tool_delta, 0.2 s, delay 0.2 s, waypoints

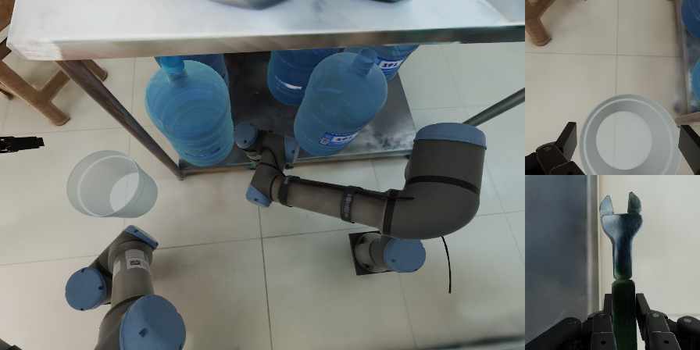R 66 924 317, 29 96 2, 10 -1 -99, 22. L -568 567 241, -4 88 47, 99 -1 10, 87. Camera 1089, 5 96 28, 100 -5 0

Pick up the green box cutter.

R463587521527502414478
